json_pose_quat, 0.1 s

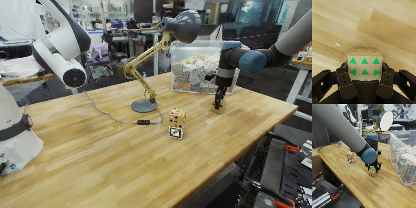R 499 -261 40, 0 0 -100, 2 -100 0, 52. Camera 368 486 431, 51 -71 -49, -82 -57 -2
{"arm": {"position": [0.499, -0.261, 0.040], "rotation": [0.000, 1.000, 0.008, 0.000], "gripper": 0.052}}

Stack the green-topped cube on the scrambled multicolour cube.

{"arm": {"position": [0.499, -0.262, 0.046], "gripper": 0.012}}
